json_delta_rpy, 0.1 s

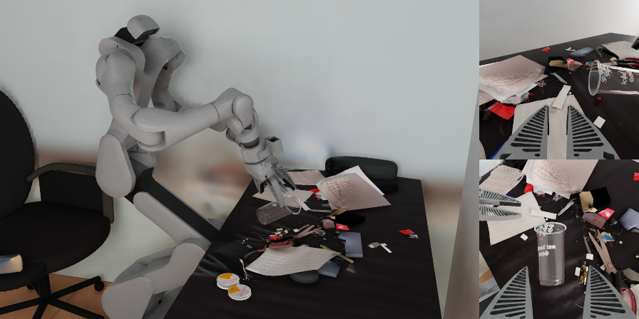R 490 -40 108, 18 37 -91, 81 -58 -8, 103. L 487 198 43, 77 -36 -53, -45 -89 -4, 34. Camera 967 -1665 860, -32 88 -34, 94 34 0

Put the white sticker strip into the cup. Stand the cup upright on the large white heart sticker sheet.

{"right": {"position": {"x": 2.1, "y": 3.7, "z": 1.6}, "rotation": {"roll": -0.6, "pitch": 0.0, "yaw": 0.3}, "grip": 0.87}, "left": {"position": {"x": 0.6, "y": -0.2, "z": -0.5}, "grip": 0.30}}
